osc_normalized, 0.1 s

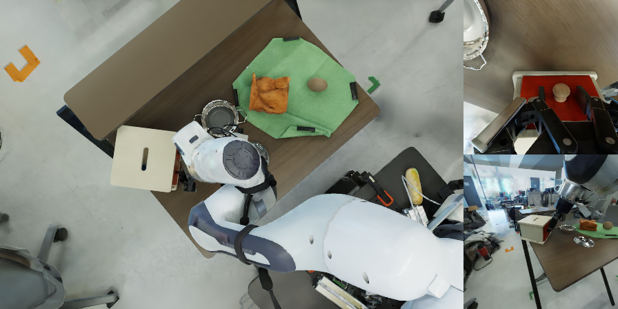R 685 246 62, 29 31 -91, -73 68 1, 47. Camera 564 174 1003, 6 -5 -100, -61 -80 0

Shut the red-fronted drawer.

[-0.038, -0.042, 0.010, -0.007, 0.009, -0.015, -0.08]
